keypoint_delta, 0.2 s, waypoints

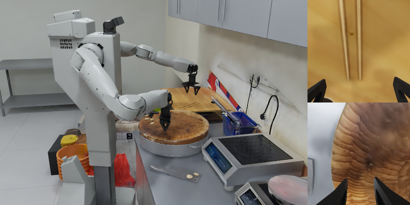R 74 757 1603, 1 100 0, 16 -1 99, 36. L 320 734 2254, -1 100 -3, -68 2 73, 89. Camera 935, 0 34 94, 100 0 0

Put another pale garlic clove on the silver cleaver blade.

R483501534503500504497501496 L500500500497500503503500497
